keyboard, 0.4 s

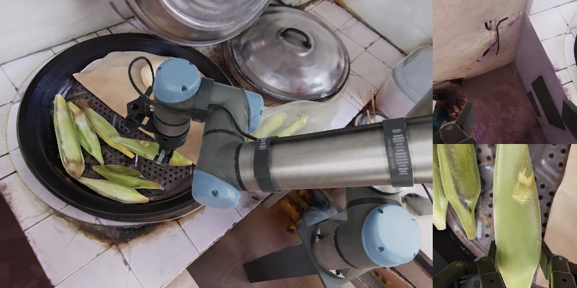R -4 677 319, -2 100 0, 33 0 95, 43. L -602 335 86, -16 87 46, 94 -2 35, 88. Camera 756, 16 87 47, 98 -18 0

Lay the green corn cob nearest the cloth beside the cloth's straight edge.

R> d6 f16 w12 e12 x40
